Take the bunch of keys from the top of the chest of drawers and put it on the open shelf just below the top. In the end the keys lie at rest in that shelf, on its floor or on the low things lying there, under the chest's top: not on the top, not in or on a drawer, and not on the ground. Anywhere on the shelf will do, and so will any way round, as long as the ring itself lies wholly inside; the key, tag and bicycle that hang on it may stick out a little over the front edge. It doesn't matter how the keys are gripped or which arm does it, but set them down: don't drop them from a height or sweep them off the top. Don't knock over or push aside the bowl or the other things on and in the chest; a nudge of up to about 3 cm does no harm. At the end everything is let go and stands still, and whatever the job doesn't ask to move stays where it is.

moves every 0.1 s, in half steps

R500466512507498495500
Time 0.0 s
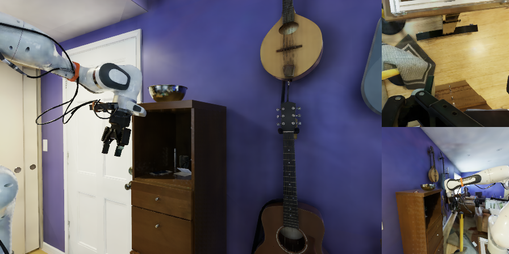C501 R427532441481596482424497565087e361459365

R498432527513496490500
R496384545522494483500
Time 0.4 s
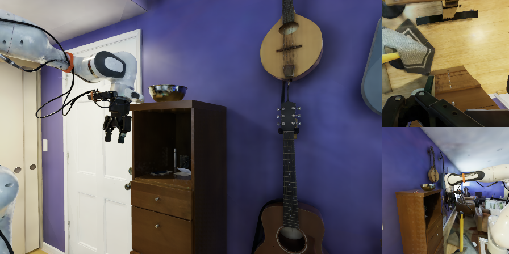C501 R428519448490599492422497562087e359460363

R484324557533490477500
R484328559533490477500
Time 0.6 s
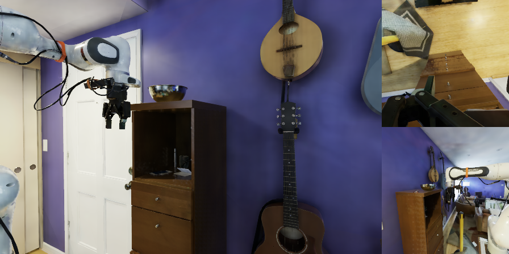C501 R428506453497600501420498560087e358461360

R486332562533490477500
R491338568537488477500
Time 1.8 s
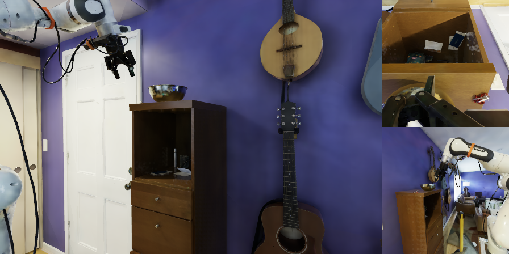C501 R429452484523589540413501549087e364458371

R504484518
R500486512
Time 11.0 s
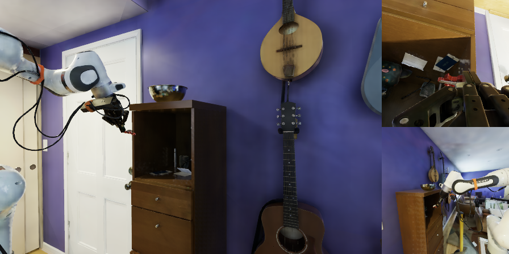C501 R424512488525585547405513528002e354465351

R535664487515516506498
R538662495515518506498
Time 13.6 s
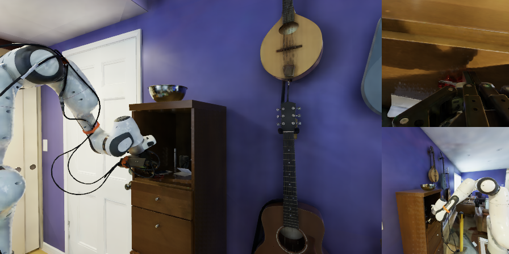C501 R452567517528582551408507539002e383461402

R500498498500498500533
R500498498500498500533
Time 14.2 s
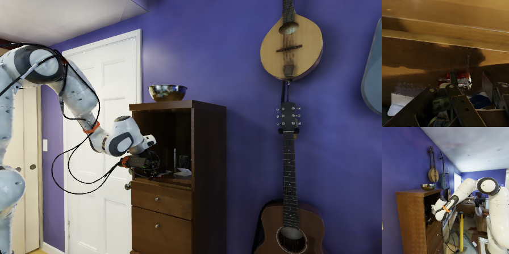C501 R452566517528581551408507538035e382461401

R468436444
R454420417
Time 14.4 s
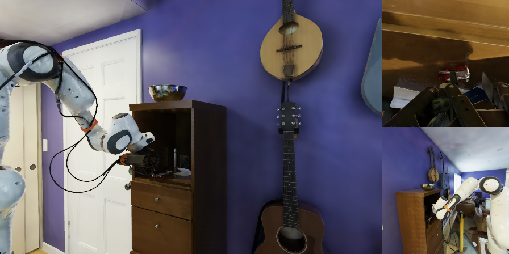C501 R451562515528580553408508538035e380459397

R436414384497502505521
R424412357495502505521
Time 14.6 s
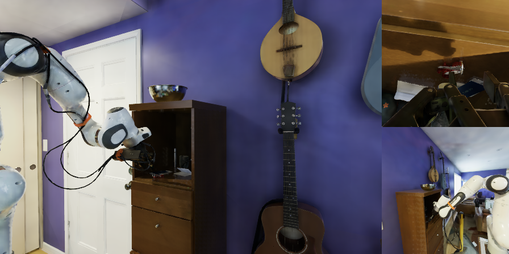C501 R447556510528580553407507537043e375458388

R424424355495504505540
R430436360494504503539
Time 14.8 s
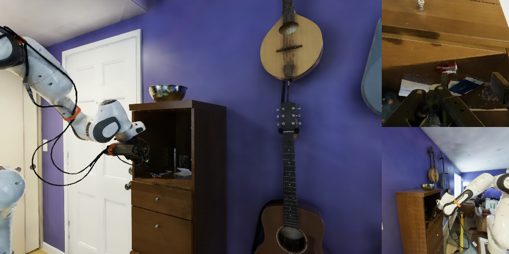C501 R443551503527581553407507537056e370457378

R452462398496504501531
R474482431496504501522
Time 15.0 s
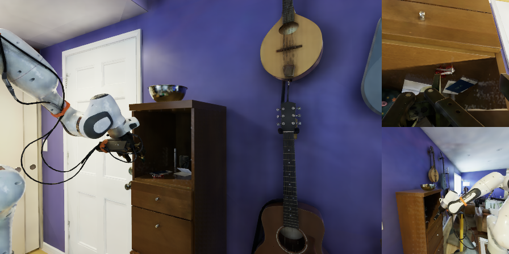C501 R437545494526580554407506536077e364459366

R491498461494506501514
R501506478492506501505
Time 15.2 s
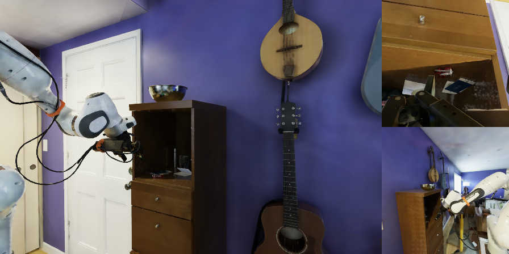C501 R436545492526580554407506536087e362460363

R508506487492506501500
R509504489494506501500
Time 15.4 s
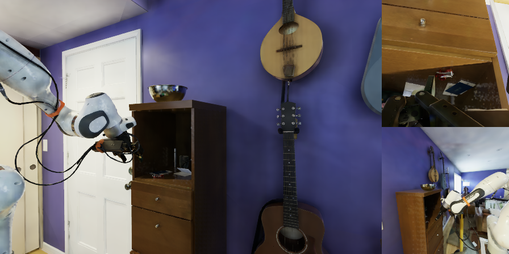C501 R436546491527581553407506537086e362460363

R507502493494504501500
R506498497
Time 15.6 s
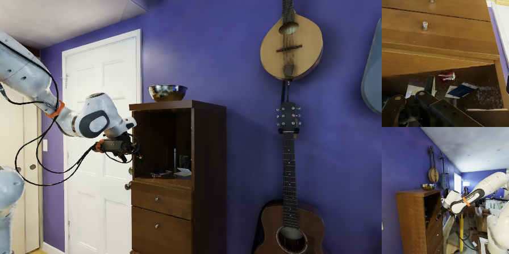C501 R436546490527582551408507538086e361460363

R502496502
R503494504
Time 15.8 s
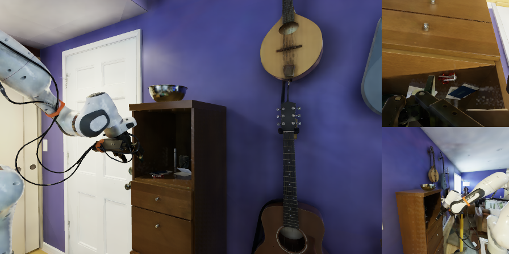C501 R437546490527582550408507538086e361460363

R501496504
hold
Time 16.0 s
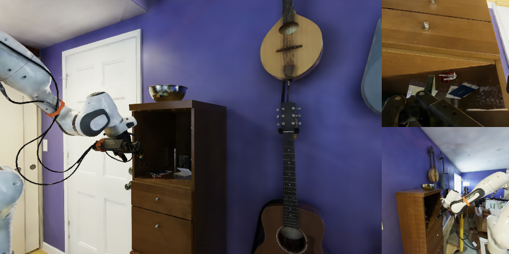C501 R437546490527582550408507538086e361460363

hold
hold
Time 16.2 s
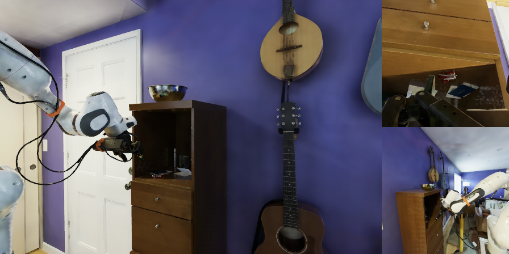C501 R437546490527582550408507538086e361460363

hold
hold
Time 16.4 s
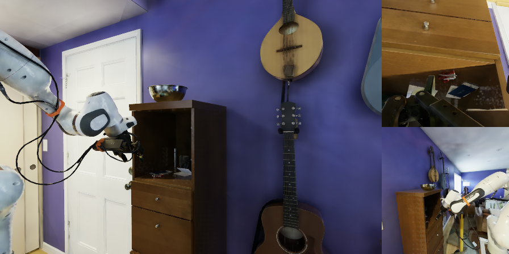C501 R437546490527582550408507538086e361460363

hold
hold
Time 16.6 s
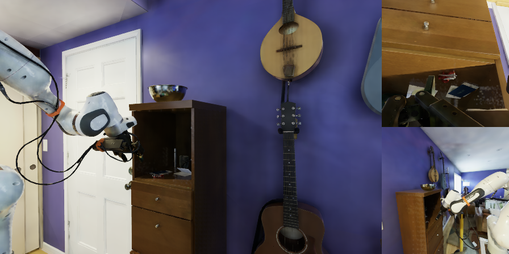C501 R437546490527582550408507538086e361460363

hold
hold
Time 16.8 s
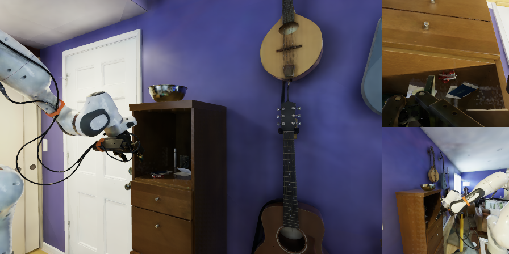C501 R437546490527582550408507538086e361460363

hold
hold
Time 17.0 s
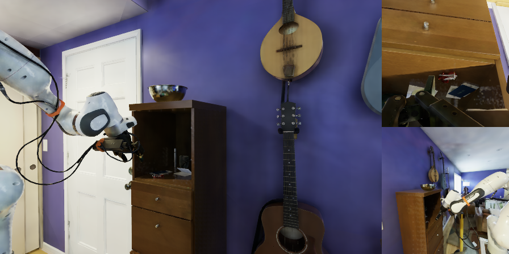C501 R437546490527582550408507538086e361460363

hold
hold
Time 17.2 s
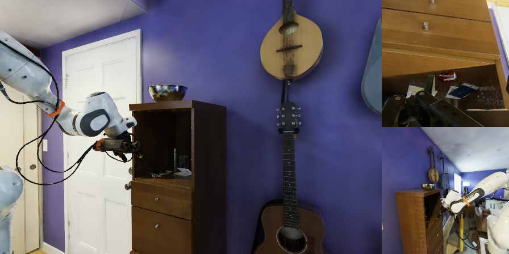C501 R437546490527582550408507538086e361460363

done
